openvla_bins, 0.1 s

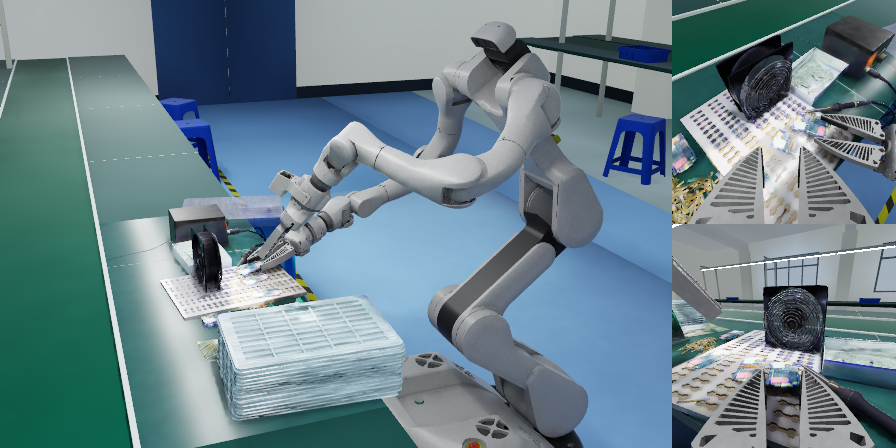R -215 107 2059, -69 43 -58, -71 -24 66, 47. L -177 64 1921, -56 68 47, 35 -32 88, 47. Camera 833, 0 -94 -34

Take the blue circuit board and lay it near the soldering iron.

128 128 128 128 128 128 93 132 130 133 128 132 129 83
